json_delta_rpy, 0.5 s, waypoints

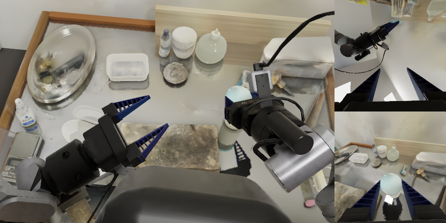R 530 -147 118, 82 31 -48, 35 -94 -1, 60. L 399 39 216, 55 -79 26, 84 53 -14, 81. Camera 2 -4 851, 54 2 -84, 9 -100 3

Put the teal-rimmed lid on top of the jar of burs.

{"right": {"position": {"x": 4.9, "y": -4.9, "z": -12.7}, "rotation": {"roll": -0.7, "pitch": 0.1, "yaw": 0.0}, "grip": 0.47}, "left": {"position": {"x": 0.1, "y": -0.1, "z": 0.3}, "rotation": {"roll": 0.1, "pitch": -0.1, "yaw": 0.0}}}
